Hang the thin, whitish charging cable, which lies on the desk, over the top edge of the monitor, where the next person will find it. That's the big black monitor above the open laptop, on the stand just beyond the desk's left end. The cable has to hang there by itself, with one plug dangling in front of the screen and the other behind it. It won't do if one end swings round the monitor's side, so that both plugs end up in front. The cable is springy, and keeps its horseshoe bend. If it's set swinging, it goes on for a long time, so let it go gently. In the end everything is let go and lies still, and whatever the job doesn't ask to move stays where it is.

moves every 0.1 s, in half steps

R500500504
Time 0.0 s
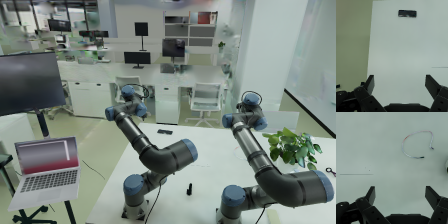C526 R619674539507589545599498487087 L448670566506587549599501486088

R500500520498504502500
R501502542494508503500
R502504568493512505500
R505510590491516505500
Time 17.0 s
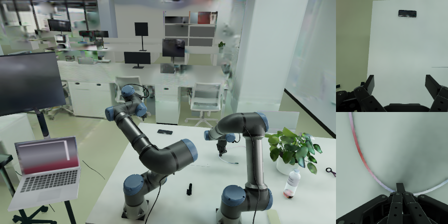C526 R612774599500600500533500405000 L448670566506587549599501486087

R467496496502502500500
R465496496
R466498498502504500500
R465498496
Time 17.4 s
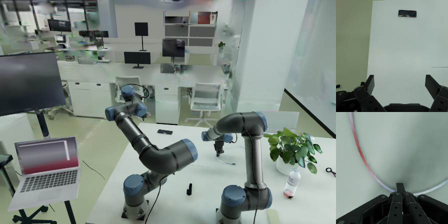C526 R606774598500600500531500405000 L448670566506587549599501486087

R468498498500504500500
R467496496
R468496498
R465496496500502500500
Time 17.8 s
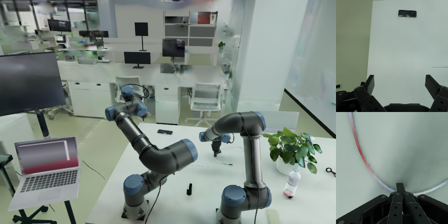C526 R600773597501600500530500405000 L448670566506587549599501486087

R465498496
R465498496500504500500
R469498496
R468498498500504502500
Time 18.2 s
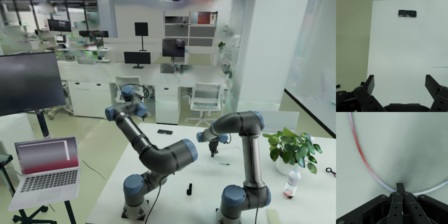C526 R595774596501600500528500404000 L448670566506587549599501486087

R467498496
R465496496502504502500
R465496496
R465496496
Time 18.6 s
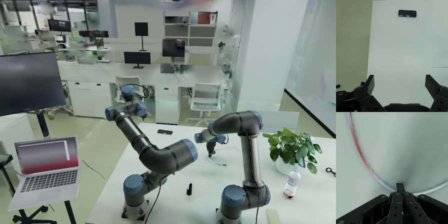C526 R589773595500600500526500403000 L448670566506587549599501486087

R468498498500502500500
R468498498
R468498498500504500500
R466496498
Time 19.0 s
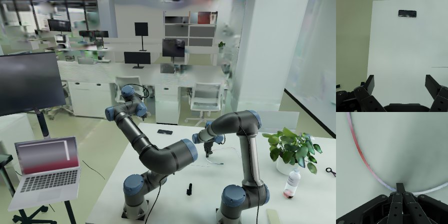C526 R583773595500600500524500403000 L448670566506587549599501486087

R467496496
R469498496500502500500
R477498497
R480498499
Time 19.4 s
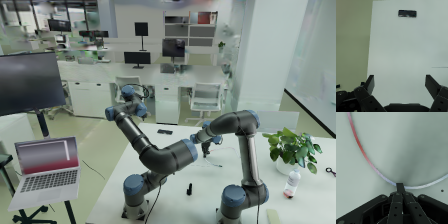C526 R578773594500600500523500403000 L448670566506587549599501486087

R482498498500502500500
R478498499
R480498499
R482496500
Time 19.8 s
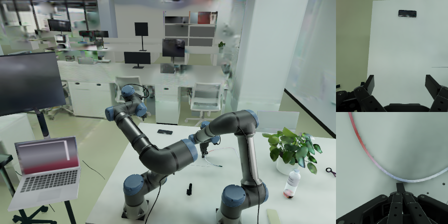C526 R575773594501600500522500403000 L448670566506587549599501486087

R486498500
R486500500502502500500
R490500501
R492500501
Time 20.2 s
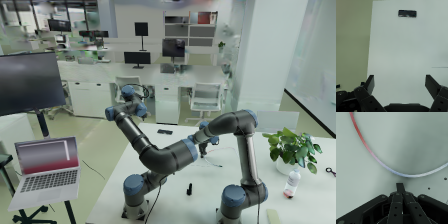C526 R573774593501600500521500402000 L448670566506587549599501486087

R492498501
R490500501
R490500501
R492500501
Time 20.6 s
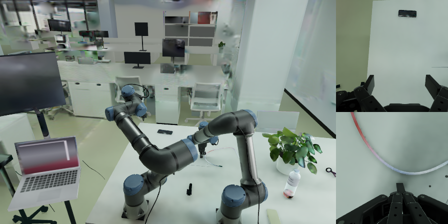C526 R571774593501600500521500402000 L448670566506587549599501486087

R492502501500502500500
R492502501
R494502501
R494498501
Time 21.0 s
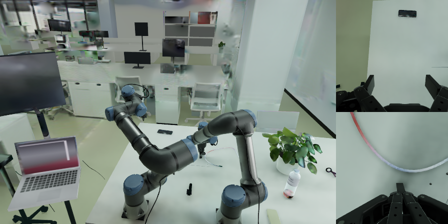C526 R570774593501600500521500402000 L448670566506587549599501486087

R494498501
R494500501
R494502501
R494502501
